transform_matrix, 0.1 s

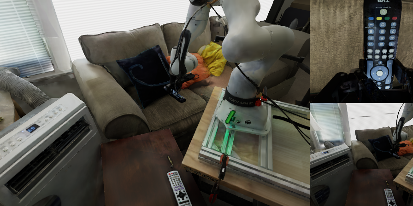R 393 -297 14, 1 0 -100, 46 89 0, 49. Camera 39 697 765, 36 -69 -63, -89 -46 0
matrix: -0.886 0.463 0.010 0.393 0.463 0.887 0.000 -0.297 -0.009 0.005 -1.000 0.014; gripper: 0.049

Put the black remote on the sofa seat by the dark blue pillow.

matrix: -0.891 0.454 0.001 0.392 0.454 0.891 0.002 -0.312 0.000 0.002 -1.000 0.011; gripper: 0.009
